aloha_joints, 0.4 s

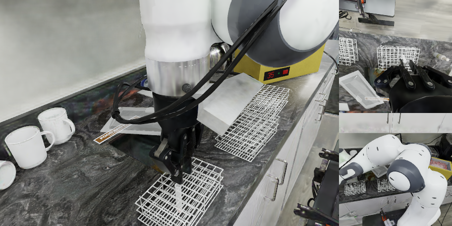R joints 25 11 29 -123 -7 133 45, 333 456 113, -1 0 -100, -22 97 0, 27. Camera 105 671 414, 66 -57 -49, -68 -73 -7
[0.433, 0.199, 0.514, -2.143, -0.120, 2.328, 0.781, 0.30]

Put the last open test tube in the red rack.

[0.444, 0.238, 0.504, -2.122, -0.147, 2.344, 0.821, 0.30]
